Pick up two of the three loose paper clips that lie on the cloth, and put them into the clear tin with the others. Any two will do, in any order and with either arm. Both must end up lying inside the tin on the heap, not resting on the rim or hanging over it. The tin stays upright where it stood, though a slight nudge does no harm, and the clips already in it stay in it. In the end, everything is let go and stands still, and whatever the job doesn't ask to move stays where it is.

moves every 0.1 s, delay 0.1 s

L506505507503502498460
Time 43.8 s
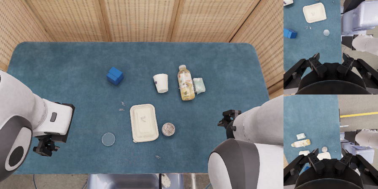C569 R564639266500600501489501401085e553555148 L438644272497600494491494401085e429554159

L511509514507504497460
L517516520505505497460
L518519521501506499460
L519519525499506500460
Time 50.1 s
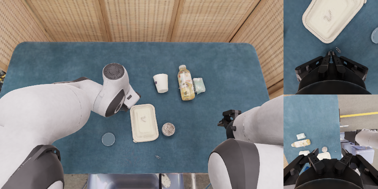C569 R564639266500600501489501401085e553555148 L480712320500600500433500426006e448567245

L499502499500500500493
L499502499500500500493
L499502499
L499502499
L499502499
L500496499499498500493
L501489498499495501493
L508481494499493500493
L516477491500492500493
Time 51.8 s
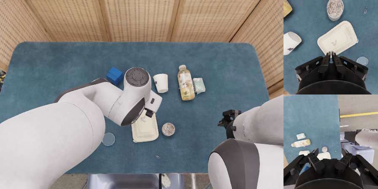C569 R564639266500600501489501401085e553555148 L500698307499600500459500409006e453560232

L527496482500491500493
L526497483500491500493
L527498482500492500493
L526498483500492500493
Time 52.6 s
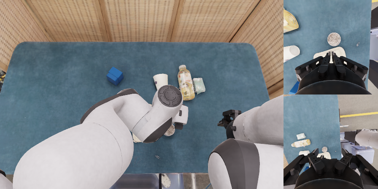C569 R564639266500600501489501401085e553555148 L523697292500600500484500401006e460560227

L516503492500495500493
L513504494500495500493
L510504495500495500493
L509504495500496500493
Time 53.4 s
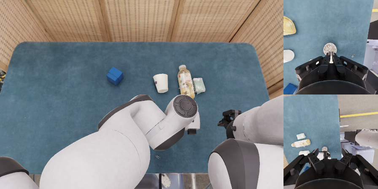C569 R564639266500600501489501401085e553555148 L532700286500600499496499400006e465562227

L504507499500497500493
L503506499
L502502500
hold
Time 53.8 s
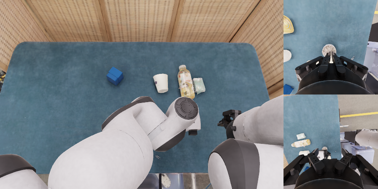C569 R564639266500600501489501401085e553555148 L533702285499600499500499400006e466563228

hold
hold
hold
L504502501
L507505502501499500493
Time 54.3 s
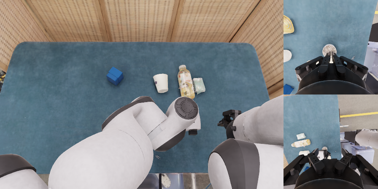C569 R564639266500600501489501401085e553555148 L533702285500600499500499400006e466563228

L506505501
L503504501
L499500501500500500514
L499499501500500500508
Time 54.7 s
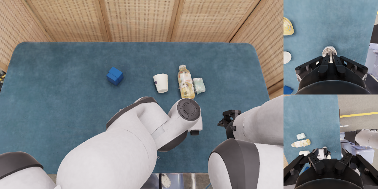C569 R564639266500600501489501401085e553555148 L535703286499600500501500400007e468565229

L500498500500500500507
L500497500
L500492500
L499488499
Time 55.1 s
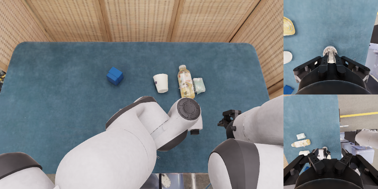C569 R564639266500600501489501401085e553555148 L535702286500600501501501400014e467564228

L492486502499500500509
L484488505499500500509
L474493510499500500507
L471494512
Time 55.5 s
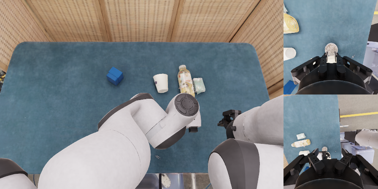C569 R564639266500600501489501401085e553555148 L531698288499600500501500400023e464561227

L471496512
L471497512
L471499511
L470500512
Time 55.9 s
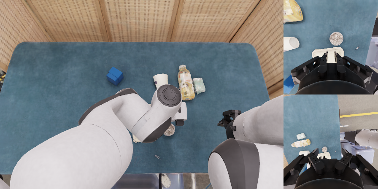C569 R564639266500600501489501401085e553555148 L519696294499600500501500400024e459559226

L471500512
L471501513
L471502512
L471503512
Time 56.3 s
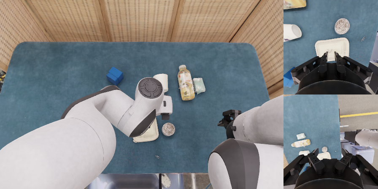C569 R564639266500600501489501401085e553555148 L506696299499600500501500400024e455558227

L471504512
L472504513
L472506513
L472508513
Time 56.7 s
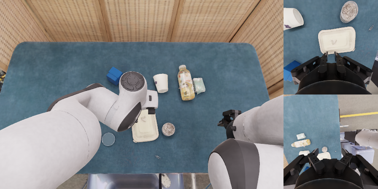C569 R564639266500600501489501401085e553555148 L494698305499600500501500400024e452558229

L474510511
L478509510
L485507507
L489507506
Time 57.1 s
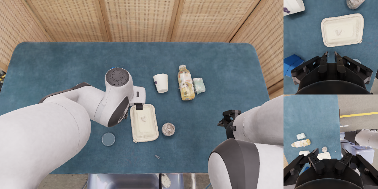C569 R564639266500600501489501401085e553555148 L483701309499600500501500400024e450559232

L491508505
L491508505
L493506504
L496503503
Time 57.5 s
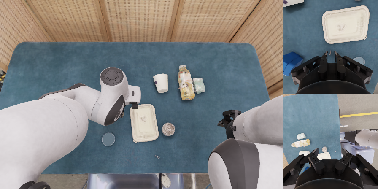C569 R564639266500600501489501401085e553555148 L479704311499600500501500400024e449560234

L497504502
L497506502
L496507503
L497506503
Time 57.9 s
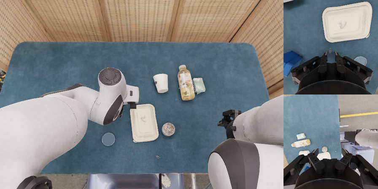C569 R564639266500600501489501401085e553555148 L478706312499600500501500400024e449561235

L498503502
hold
hold
hold
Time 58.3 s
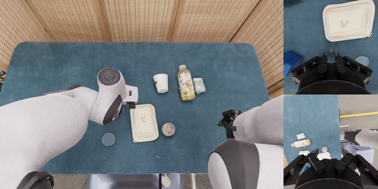C569 R564639266500600501489501401085e553555148 L477707312499600500501500400024e449562237

L502503500
L503506500
L503507500501500499500
L503506501
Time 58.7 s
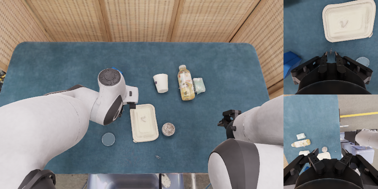C569 R564639266500600501489501401085e553555148 L477708312500600500500500400024e449562237

L503505500
L503505500
L502504500
L501503500
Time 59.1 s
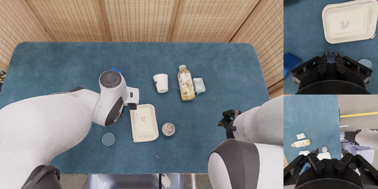C569 R564639266500600501489501401085e553555148 L478710312500600501500501400024e450563239

L501503500
L501503500
L501504500
L500503500
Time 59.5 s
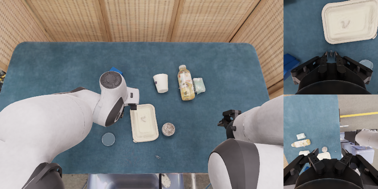C569 R564639266500600501489501401085e553555148 L478711312500600501500501400024e450564239

L500503500
L500503500
L501504500
L500500500
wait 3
L500501500500500500476
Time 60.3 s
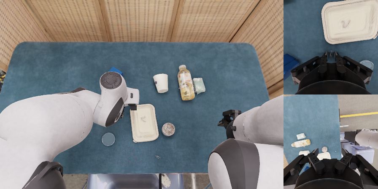C569 R564639266500600501489501401085e553555148 L478712312500600501500501400024e451564240

L500502500500500500476
L500502500500500500479
L500502499500500500489
L500502499500500500494
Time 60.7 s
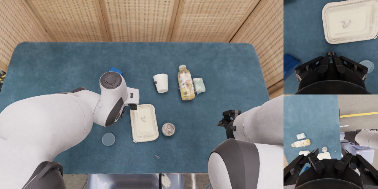C569 R564639266500600501489501401085e553555148 L478712312500600501500501400006e451564240

L500502499500500500493
L500502499500500500493
L500502499
L500502499
L500502499
L501495498499500501493
L501489498
L507479496
L512473495
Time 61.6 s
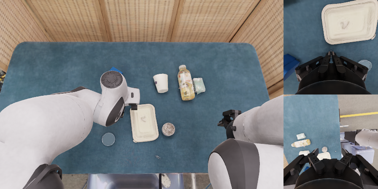C569 R564639266500600501489501401085e553555148 L479710312500600500500500400006e451563238

L519476490
L523480488
L526485488
L527486488
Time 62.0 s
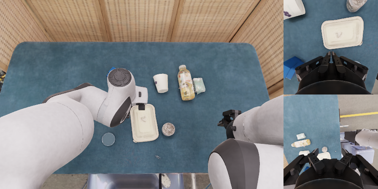C569 R564639266500600501489501401085e553555148 L488701308500600500500500400006e451559232

L528489488
L528491487
L528494487
L528495488
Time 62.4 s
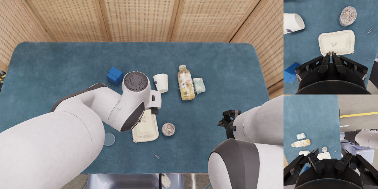C569 R564639266500600501489501401085e553555148 L500697303500600500500500400006e453558228

L529496488
L529497488
L529500488
L529500489
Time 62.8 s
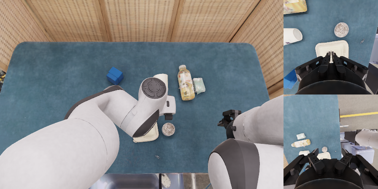C569 R564639266500600501489501401085e553555148 L513696298500600500500500400006e457559227

L529502489
L529502488
L527504489
L523505491
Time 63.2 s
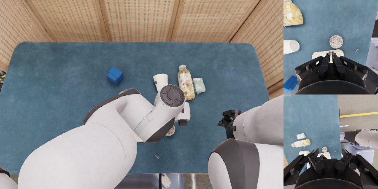C569 R564639266500600501489501401085e553555148 L525697292500600500500500400006e461560227

L517504494
L513505496
L510504497
L509505497
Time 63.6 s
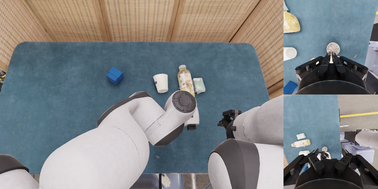C569 R564639266500600501489501401085e553555148 L532699289500600500500500400006e465563228

L507504497
L505502499
L502503500
L501505501
